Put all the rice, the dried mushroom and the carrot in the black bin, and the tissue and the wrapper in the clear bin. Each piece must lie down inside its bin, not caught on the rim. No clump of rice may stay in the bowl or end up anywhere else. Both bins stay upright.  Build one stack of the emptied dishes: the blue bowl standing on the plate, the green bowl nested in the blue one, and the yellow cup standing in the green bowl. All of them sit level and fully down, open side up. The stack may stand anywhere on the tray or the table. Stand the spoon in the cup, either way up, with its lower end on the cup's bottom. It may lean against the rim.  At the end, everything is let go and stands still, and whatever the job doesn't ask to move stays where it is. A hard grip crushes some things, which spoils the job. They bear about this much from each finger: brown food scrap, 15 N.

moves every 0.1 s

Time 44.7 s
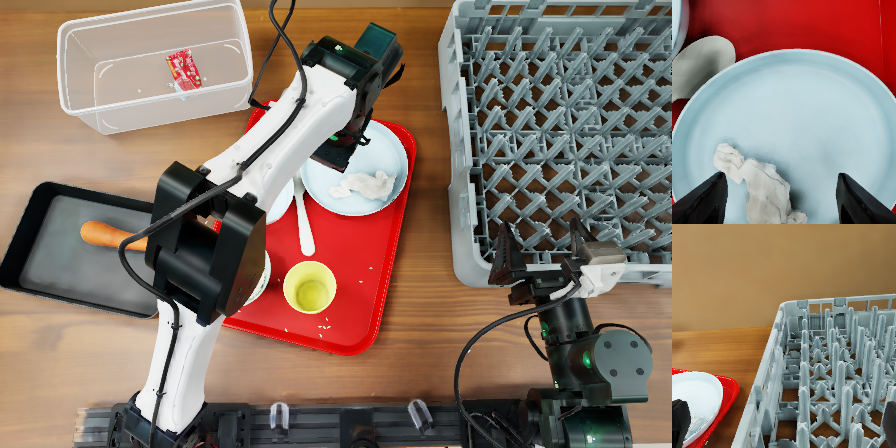C572 R566651302493499600599508507094 L499677338491598520544486589053

L462468525505513507500
L462468525505513507500
L461469524505514507500
L461469524505514508500
L461469523505514508500
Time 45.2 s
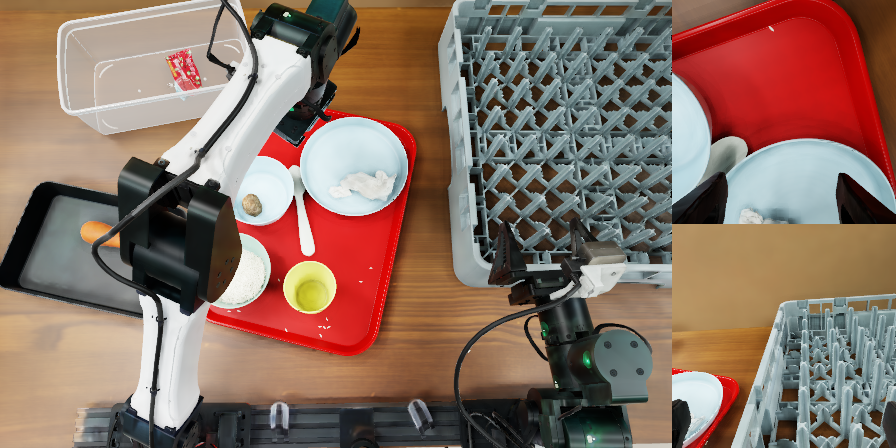C572 R566651302493499600599508507094 L483670346485596524556489582053

L460469523505514508500
L459470522505513509500
L458470521504513509500
L458471520504513509500
L458473521504514509500
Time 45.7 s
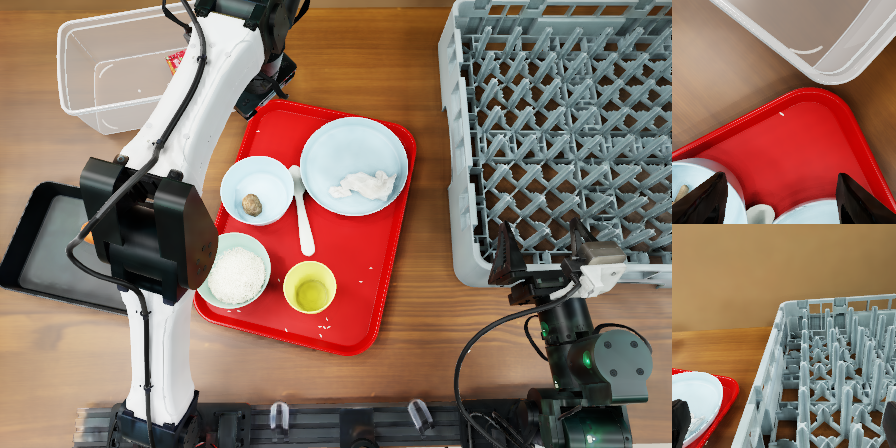C572 R566651302493499600599508507094 L466664353480594528568493573053

L458475520504514509500
L457475519504514510500
L457475521504513509500
L457474521505513509500
L457475522505513509500
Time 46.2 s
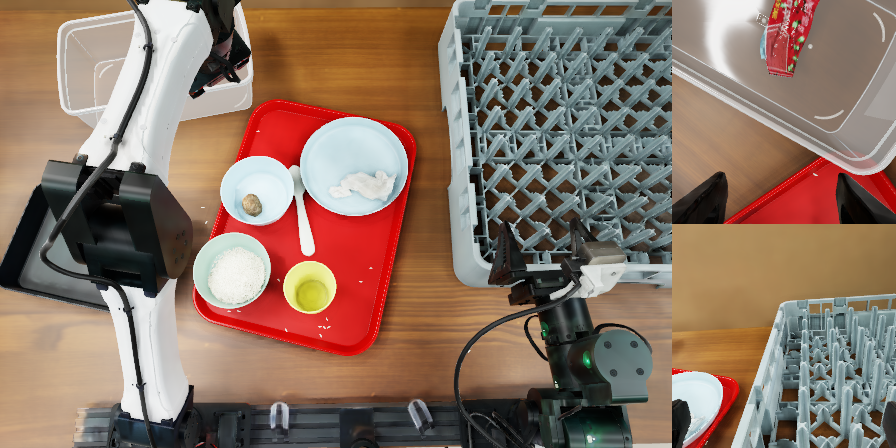C572 R566651302493499600599508507094 L449659360475591533578498563053

L457479520503513510500
L457478520504514510500
L457482521504514510500
L456486519501513511500
L457486518501513511500
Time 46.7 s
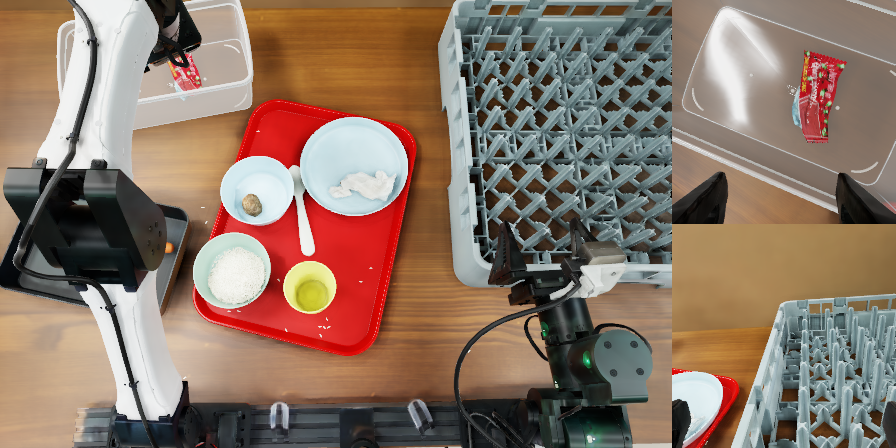C572 R566651302493499600599508507094 L431652367471586541585504552053

L457493521501514511500
L457505521500515512500
L459511520498515512500
L466527516496512508500
L473544513494509505500
